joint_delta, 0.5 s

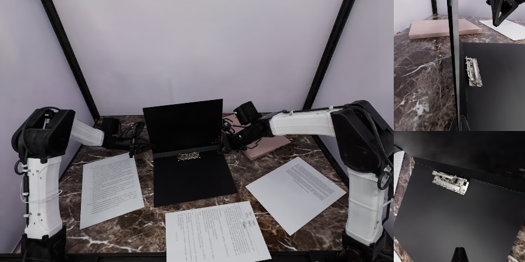R joints 36 112 78 -20 -24 16, 373 -74 89, 22 64 -74, 49 -72 -49, 0. L joints -5 124 70 8 69 43, 435 205 63, 15 -95 -27, -98 -17 5, 1. Camera -185 2 657, 77 1 -64, 0 -100 -2

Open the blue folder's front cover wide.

R502502500505502502500 L523485506500480546499
